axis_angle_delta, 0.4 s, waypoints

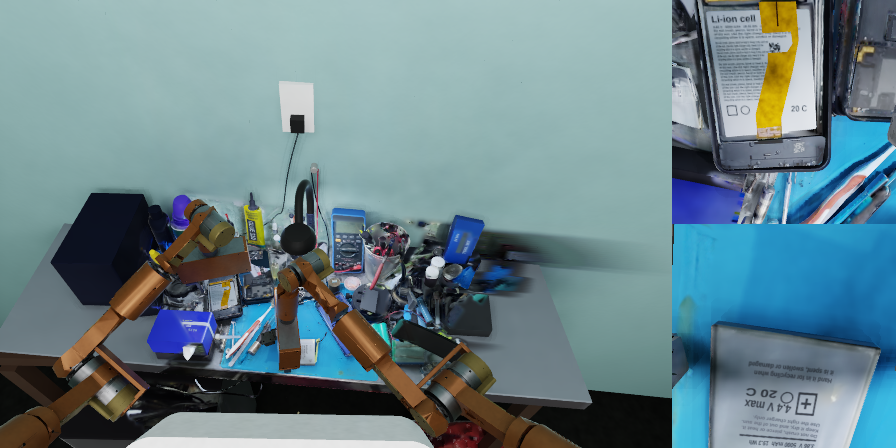R 450 81 17, -1 8 -100, 98 17 0, 82. L 585 245 90, 9 2 -100, 26 -97 0, 84. Camera -15 -23 960, 68 -1 -73, 1 -100 2

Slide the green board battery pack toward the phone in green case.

right position: -0.3 -0.4 4.1; rotation: -0.06 -0.74 0.67 0.4; gripper: 8.2
left position: 0.0 0.0 0.0
